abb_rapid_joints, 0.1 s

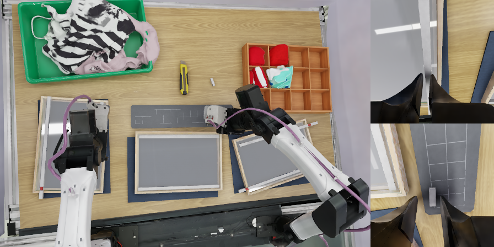R joints 26 117 84 -44 -20 -58, 362 -94 20, 3 40 -92, 100 -7 0, 33. L joints 3 92 58 -46 2 8, 277 323 46, 18 -1 -98, -8 -100 0, 9. Camera 304 199 864, 7 -18 -98, -2 -98 18
T_ROB_R: MoveAbsJ [26.3,117.1,84.4,-43.8,-19.6,-58.0], vmax, fine, tool0;
T_ROB_R: g_MoveTo 33.2;
T_ROB_L: MoveAbsJ [3.5,91.6,58.3,-45.6,1.7,8.2], vmax, fine, tool0;
T_ROB_L: g_MoveTo 8.9;

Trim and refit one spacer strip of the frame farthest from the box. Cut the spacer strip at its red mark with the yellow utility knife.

T_ROB_R: MoveAbsJ [26.1,117.2,84.5,-43.2,-19.5,-57.4], vmax, fine, tool0;
T_ROB_R: g_MoveTo 32.3;
T_ROB_L: MoveAbsJ [3.5,92.4,57.1,-43.0,1.7,7.7], vmax, fine, tool0;
T_ROB_L: g_MoveTo 0.0;
